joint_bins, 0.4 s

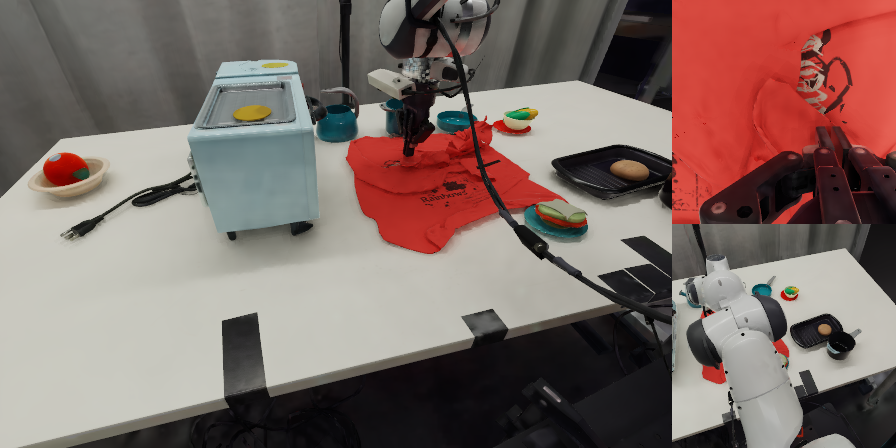R joints -1 56 -5 -71 10 126 81, 752 -51 33, 0 7 -100, 100 -1 0, 8. Camera 137 378 391, 73 -28 -62, -38 -93 -3

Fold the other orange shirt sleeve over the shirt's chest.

128 128 128 128 128 126 128 129
